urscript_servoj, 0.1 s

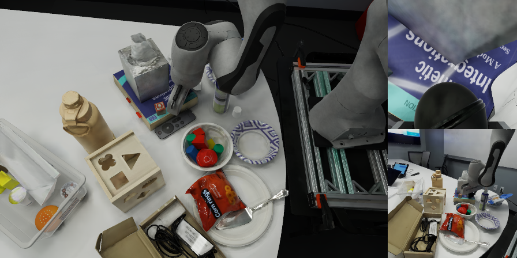R joints 3 25 -13 -143 -34 174 88, 462 -66 81, 10 -18 -98, -31 -94 14, 52. Camera 410 420 777, 2 -45 -89, -100 -5 1
servoj([0.0536, 0.4289, -0.2312, -2.5020, -0.6018, 3.0309, 1.5411])
rq_move(84)

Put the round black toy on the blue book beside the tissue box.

servoj([0.0569, 0.4303, -0.2343, -2.5017, -0.6062, 3.0333, 1.5460])
rq_move(104)
